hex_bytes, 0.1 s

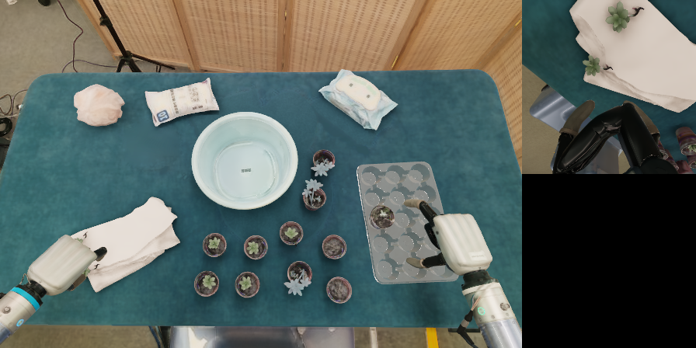R 291 703 149, -65 72 24, -4 -34 94, 102, tips -24 72 137, -34 160 141, -29 81 87, -42 78 75, -55 82 61. L -393 770 90, 20 97 -15, 59 0 80, 38, tips 29 90 118, 49 124 135, 46 76 89, 53 76 66, 69 76 56. Camera 859, -2 93 37, 100 2 0

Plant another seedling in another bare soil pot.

8008008008008008000008008008008008008008008008008008008008008008008407B382280A8027FA85B800800800800800800800800800800800800800800800
